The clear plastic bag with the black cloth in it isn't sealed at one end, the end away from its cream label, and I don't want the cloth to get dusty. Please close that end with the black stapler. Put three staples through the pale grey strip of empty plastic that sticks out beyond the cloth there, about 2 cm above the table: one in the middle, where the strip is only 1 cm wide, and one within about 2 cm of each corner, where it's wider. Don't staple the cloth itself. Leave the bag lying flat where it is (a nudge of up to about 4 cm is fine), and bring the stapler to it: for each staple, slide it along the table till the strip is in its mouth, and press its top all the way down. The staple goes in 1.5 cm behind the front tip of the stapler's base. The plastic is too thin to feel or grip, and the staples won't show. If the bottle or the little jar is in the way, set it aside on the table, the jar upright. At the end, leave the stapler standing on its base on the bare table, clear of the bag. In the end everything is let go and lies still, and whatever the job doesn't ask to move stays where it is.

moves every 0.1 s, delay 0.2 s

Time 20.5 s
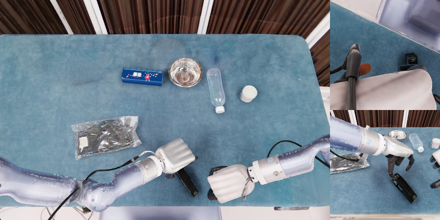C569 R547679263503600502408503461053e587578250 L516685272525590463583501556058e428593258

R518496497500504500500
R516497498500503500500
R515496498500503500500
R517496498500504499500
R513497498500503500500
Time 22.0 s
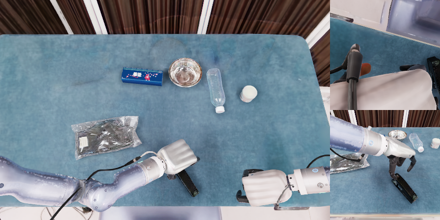C569 R566675260502600502403503475054e597576241 L516685272524590463583500556058e429593258

hold
L500508499
L499514499
L498516498
L498514499
L499508499
L499507499
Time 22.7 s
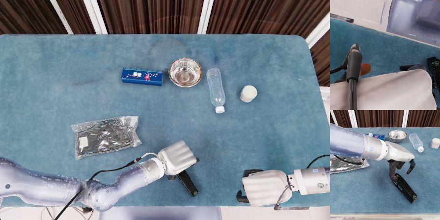C569 R566675260502600502403503475054e597576241 L517690272524590463583500555058e429597258

L499507500
L498509500
L498509500
L498508499
L499506499
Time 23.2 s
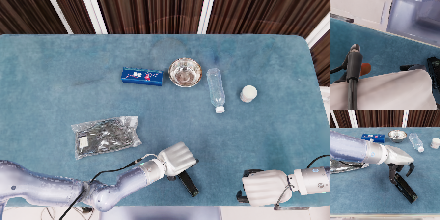C569 R566675260503600502403503475054e597576241 L517693272524590463583500555059e429601257

L499504500
L499502500
hold
hold
hold
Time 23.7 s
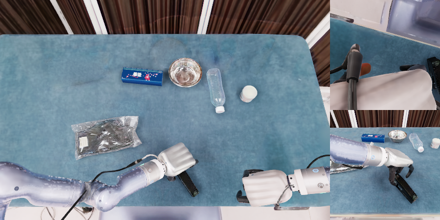C569 R566675260503600502403503475054e597576241 L517695271524590463583500555059e429602257

L499501500500499500460
L499501500500499500460
L499500499500500500465
L499500499500500500478
L500500500500500500478
L500500500500500500478
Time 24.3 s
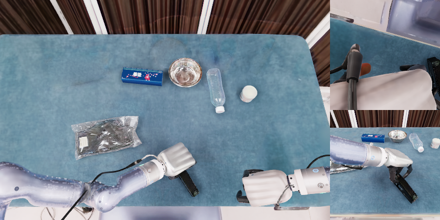C569 R566675260503600502403503475054e597576241 L516695271525590463583500556026e429602257

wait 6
L496498508500495500490
L493496515500490500490
L489496525501485501490
L488496529501483500490
L487497530501482500490
L487498530501482500490
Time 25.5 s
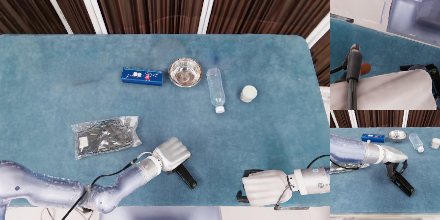C569 R566675260503600502403503475054e597576241 L513695278530590467573501568027e430601257

L489498530501482499490
L489498530501481499490
L489498530500481500490
L490498530501482500490
L490497531501482500490
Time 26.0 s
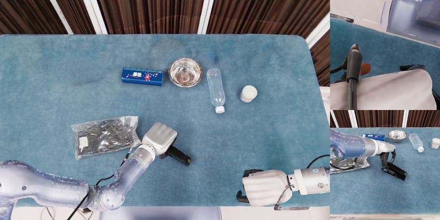C569 R566675260503600502403503475054e597576241 L506695292538590478547502588027e433602257

L489498530501481499490
L489498530501481499490
L488499530501481500490
L490498528501483500490
L492498524501486500490
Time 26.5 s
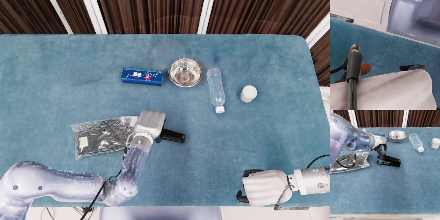C569 R566675260503600502403503475054e597576241 L499695307543590492516501599027e440604257

L494498519500489500490
L498498511500493499490
L498498509501494499490
L498499509501494500490
L497498510501494500490
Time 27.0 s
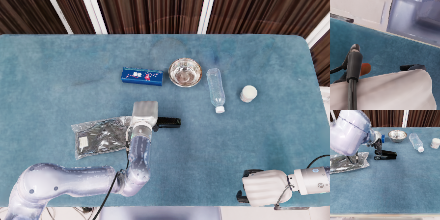C569 R566675260503600502403503475054e597576241 L495695316544590501496501600027e445606257

L498498509500495500490
L498498508500496500490
L499498508501496499490
L499499507501496500490
L499499506500496500490
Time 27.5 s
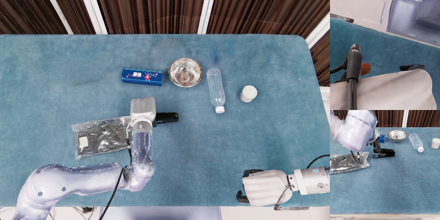C569 R566675260503600502403503475054e597576241 L493695320544590505487501599027e448607256

L500498504
L501498502
L502499501
L502499501
hold
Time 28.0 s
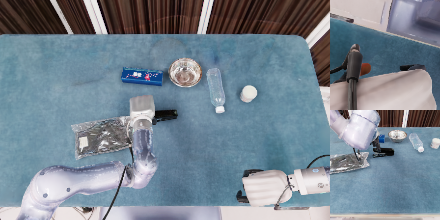C569 R566675260503600502403503475054e597576241 L492695322543590506483501598027e450607256

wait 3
L491500498502500500490
L483500497503499500490
L476502496
L478500497
L480500497
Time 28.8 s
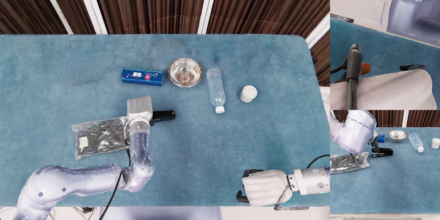C569 R566675260503600502403503475054e597576241 L490695321544589509482499598027e447608256

L483500497
L486500498
L492500499
L495499500
L497503500501500497490
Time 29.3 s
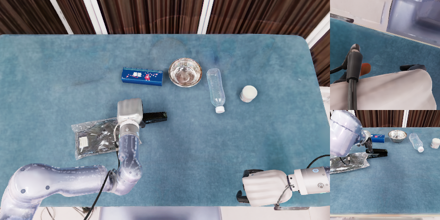C569 R566675260503600502403503475054e597576241 L482695320543590509482499598027e440607256

L497506501502500493490
L495509499501500493490
L496509497500500495490
L496508496499499496490
L496508496499500496490
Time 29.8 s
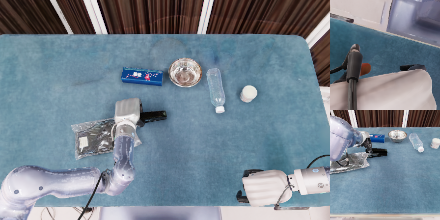C569 R566675260503600502403503475054e597576241 L482695321551585512482497598027e436609255

L497509496499500495490
L497509496499500495490
L497508496
L497506496
L497505496
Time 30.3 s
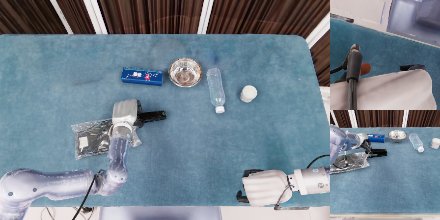C569 R566675260503600502403503475054e597576241 L482697321558581513482497598027e433611254

L497505495
L497505496
L498505496
L498505496
L498505496
L498505496
L498505496
L498505496
L498505496
L498505496
L498505496
L498504496
L498504497
L498504497
L498504497
L498505497
L498506497
L499505496
L499504496
L499504497
L499504497
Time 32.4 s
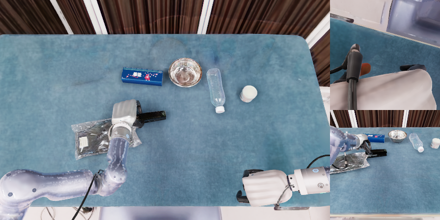C569 R566675260503600502403503475054e597576241 L481698321558581513482498598027e433611254

L499504497
L499504497
L499504497
L499504497
L499504497
L499504497
L499504497
L499504497
L499504497
L499505497
L499505497
L499505496
L499505496
L499505496
L499505496
L499505496
L499505496
L499505496
L499505496
L499505496
L499505496
L499505496
L499505496
L499505496
L500500496498500505490
L501495497498500509490
L504491498497499511490
L506489499497500511490
L514493490499500506490
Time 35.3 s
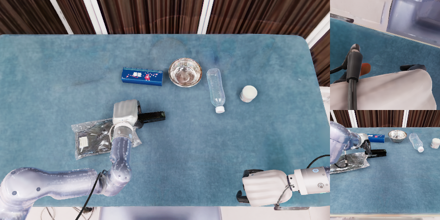C569 R566675260503600502403503475055e597576241 L481697320550586511482498598027e436610255

L521497481
L520499470
L514498466
L508498477
L504498480
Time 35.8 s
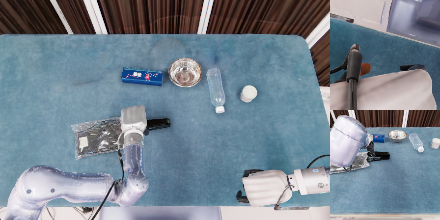C569 R566675260503600502403503475055e597576241 L486695311543590510482498598027e443609256

L502498478
L503499479
L497498488
L491498493
L489498495
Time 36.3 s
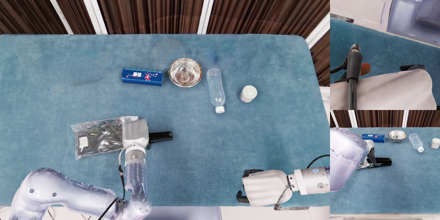C569 R566675260503600502403503475055e597576241 L488695300543590509482498598027e443611255

L493498498
L498498501
L499501502501499496490
L499504502501499493490
L498507500501500492490
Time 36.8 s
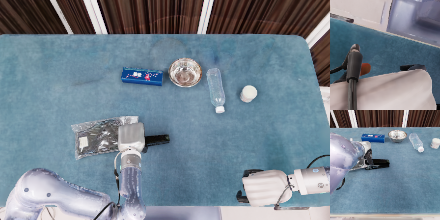C569 R566675260503600502403503475055e597576241 L485695298544589510482498598027e441611255

L498505500501500495490
L498504499500500497490
L498504499500500497490
L498504499500500496490
L498505499500500497490
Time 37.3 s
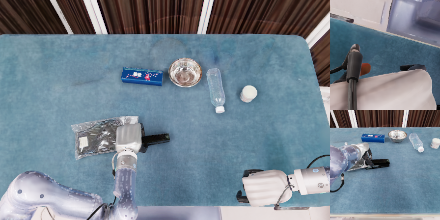C569 R566675260503600502403503475055e597576241 L485697299553584512481498598027e436613253

L498505499500500497490
L498505499500500497490
L499504499
L498503499
L498503498
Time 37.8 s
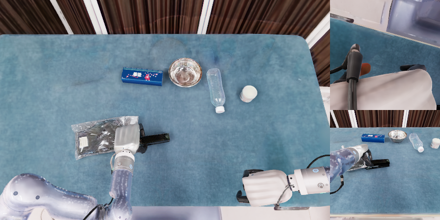C569 R566675260503600502403503475055e597576241 L484698299558581513482498598027e434615252

L498503498
L498503498
L498503498
L498503498
L498503498
L498503498
L498503498
L498503498
L498503498
L498503498
L500499498498500505490
L501495499498500510490
L503491499498500511490
L504490499498499511490
L511494507498499506490
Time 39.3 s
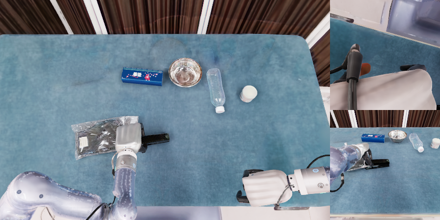C569 R566675260503600502403503475055e597576241 L484696299550586511482498598027e437613253

L517497514
L509498523
L499498527
L494498520
L488498510
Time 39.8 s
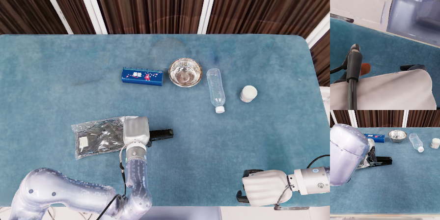C569 R566675260503600502403503475055e597576241 L488695305543590509482499598027e443610255

L485498505
L481498503
L484498501
L489498500
L494498501
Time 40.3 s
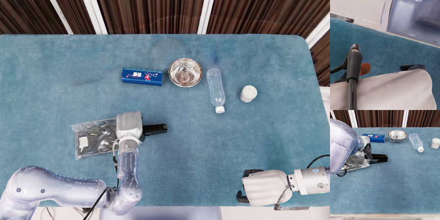C569 R566675260503600502403503475055e597576241 L482695308544590509482499598027e438609255

L497498502
L498502502502500496490
L498504502502500493490
L497507500501500493490
L498505500501500495490
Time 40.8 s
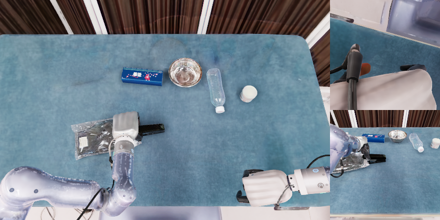C569 R566675260503600502403503475055e597576241 L480695308547588510482498598027e435609255

L498504500500500497490
L498504499500500497490
L498505499500500497490
L498505499500500497490
L498505500500500497490
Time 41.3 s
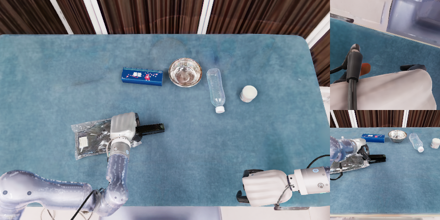C569 R566675260503600502403503475055e597576241 L480697308554583512482498598027e431611253

L498505499500500497490
L498504499
L498504498
L498504498
L498504498
